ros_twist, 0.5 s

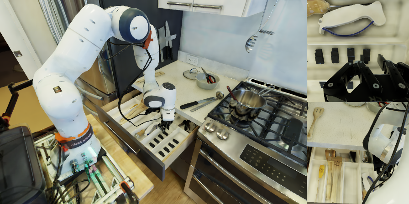R 457 -117 -119, 0 1 -100, 100 -2 0, 38. Camera -77 -525 638, 56 55 -62, 69 -72 -1

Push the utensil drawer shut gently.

twist: {linear: {x: -0.136, y: -0.066, z: 0.213}, angular: {x: 0.00, y: 0.00, z: 0.00}}
gripper: {position: 0.038}
